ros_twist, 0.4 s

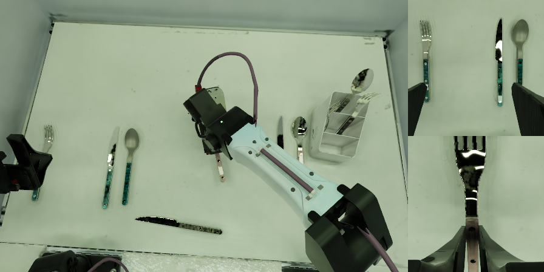R 336 -20 51, 29 8 -95, 27 -96 0, 12. L 239 348 268, 74 0 -67, 1 -100 1, 88. Camera 157 -4 749, 28 2 -96, 6 -100 -1

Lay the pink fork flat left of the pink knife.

right_twist: {linear: {x: -0.021, y: 0.013, z: -0.045}, angular: {x: 0.00, y: 0.00, z: -0.31}}
right_gripper: {position: 0.000}
left_twist: {linear: {x: 0.000, y: 0.000, z: 0.000}, angular: {x: 0.00, y: 0.00, z: 0.00}}
left_gripper: {position: 0.089}
